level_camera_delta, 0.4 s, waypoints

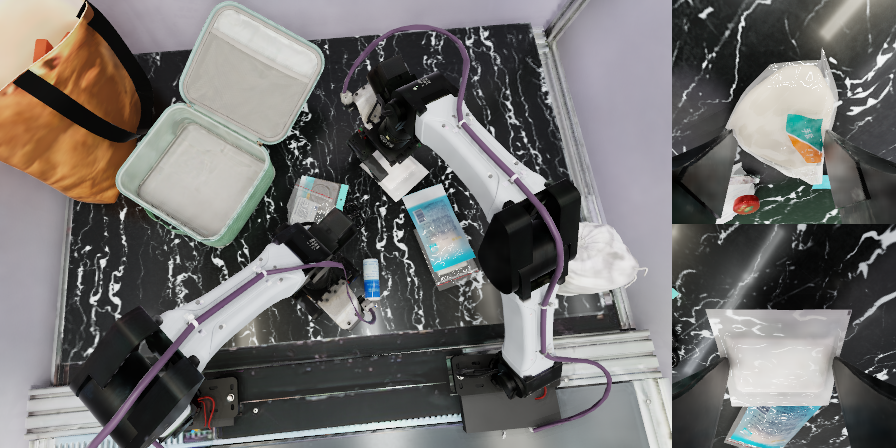R 112 715 298, -15 98 13, 73 2 69, 85. L -46 752 65, 17 97 -20, -70 -2 -71, 69. Camera 768, 0 97 23, 100 0 0

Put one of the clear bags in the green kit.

R500500500500500501493 L501462501500500500459
